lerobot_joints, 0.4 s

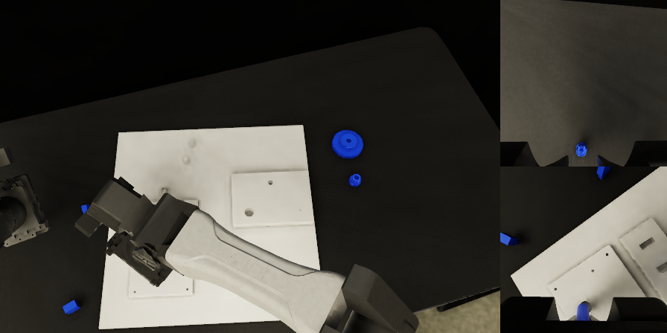R joints 42 128 110 -50 -8 5, 339 97 54, 18 35 -92, 65 -75 -16, 13. L joints 6 119 89 -24 0 0, 493 298 39, 57 5 -82, 9 -100 0, 33. Camera 146 -5 777, 42 -12 -90, -29 -96 0
{"right_j1.pos": 42.5, "right_j2.pos": 128.4, "right_j3.pos": 110.3, "right_j4.pos": -50.0, "right_j5.pos": -7.9, "right_j6.pos": 4.9, "right_grip.pos": 18, "left_j1.pos": 5.9, "left_j2.pos": 119.3, "left_j3.pos": 88.6, "left_j4.pos": -24.2, "left_j5.pos": 0.3, "left_j6.pos": 0.3, "left_grip.pos": 45}

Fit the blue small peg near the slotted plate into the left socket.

{"right_j1.pos": 42.4, "right_j2.pos": 127.7, "right_j3.pos": 107.8, "right_j4.pos": -47.9, "right_j5.pos": -8.0, "right_j6.pos": 5.1, "right_grip.pos": 0, "left_j1.pos": 5.7, "left_j2.pos": 122.4, "left_j3.pos": 88.8, "left_j4.pos": -21.6, "left_j5.pos": -0.1, "left_j6.pos": 0.0, "left_grip.pos": 44}
